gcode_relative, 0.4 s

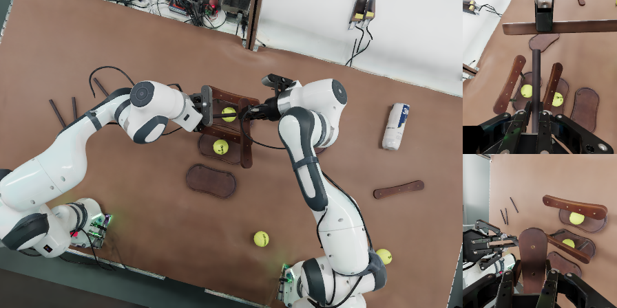R 561 -67 416, -22 61 -76, 24 -72 -65, 41. L 534 66 368, 13 -40 -91, -95 -30 0, 14. Camera 367 -64 1436, 6 1 -100, 28 -96 1

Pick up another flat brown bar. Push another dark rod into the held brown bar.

T1 G91 G1 X-2.3 Y-0.1 Z0.7 A0.1 B0.3 C0.2 S0.6
T2 G91 G1 X2.7 Y-11.2 Z10.6 A2.7 B2.0 C0.1 S0.4
